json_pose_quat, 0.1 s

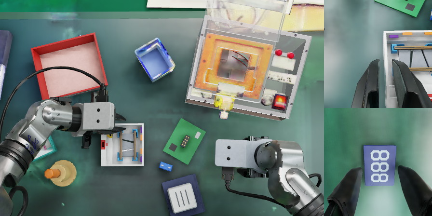R 191 -190 14, 1 26 -97, 100 -7 -1, 42. L 263 57 24, -2 -77 -64, -100 3 0, 14. Camera 169 -15 859, 15 -2 -99, -1 -100 1
{"right": {"position": [0.191, -0.190, 0.014], "rotation": [0.091, -0.727, -0.675, -0.091], "gripper": 0.042}, "left": {"position": [0.263, 0.057, 0.024], "rotation": [0.306, 0.631, -0.648, 0.297], "gripper": 0.014}}

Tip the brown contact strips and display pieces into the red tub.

{"right": {"position": [0.190, -0.190, 0.014], "rotation": [0.094, -0.727, -0.674, -0.093], "gripper": 0.037}, "left": {"position": [0.263, 0.057, 0.023], "rotation": [0.308, 0.633, -0.646, 0.295], "gripper": 0.009}}
